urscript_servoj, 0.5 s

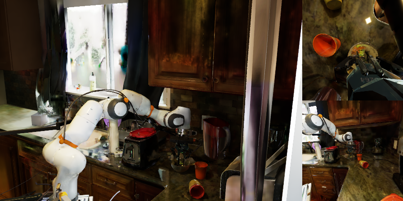R joints 41 41 -19 -79 7 113 -44, 636 304 66, -5 -12 -99, -92 40 -1, 28. Camera 224 -1252 810, 14 97 -22, 99 -14 0
servoj([0.7162, 0.7181, -0.3348, -1.3771, 0.1174, 1.9769, -0.7690])
rq_move(175)

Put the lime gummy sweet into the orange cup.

servoj([0.6719, 0.7111, -0.3861, -1.2750, 0.2030, 1.8894, -0.5141])
rq_move(254)
